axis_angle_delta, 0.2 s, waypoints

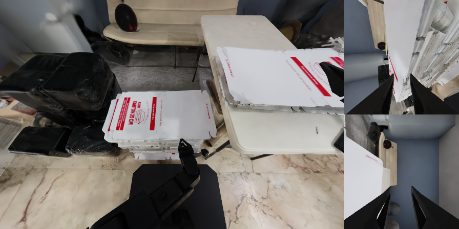R 446 -337 269, 91 42 0, 0 0 100, 43. L 380 -31 -181, 90 19 -39, -37 -13 -92, 35. Base. Camera 217 26 408, 50 0 -87, 0 -100 1

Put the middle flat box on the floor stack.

right gripper: 4.4
left position: 0.3 -0.3 3.3; rotation: 0.52 -0.71 -0.49 3.6; gripper: 3.6
base: 0.0 0.0 0.0
